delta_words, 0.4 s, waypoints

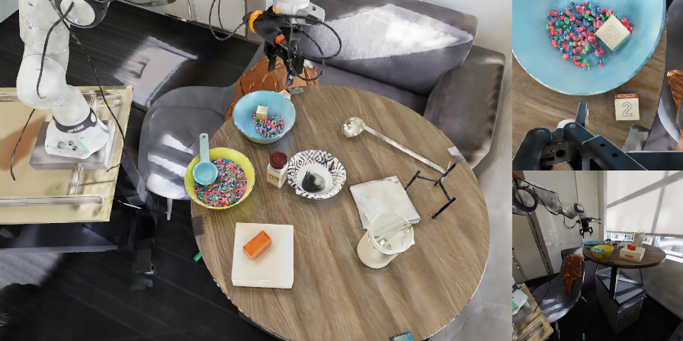R 68 736 750, -7 97 -25, -56 17 81, 81. Camera 840, 0 86 51, 100 0 0

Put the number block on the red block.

R right 18 down 6 away 22 tipnear 2 ccw 5 tipleft 2 open 1
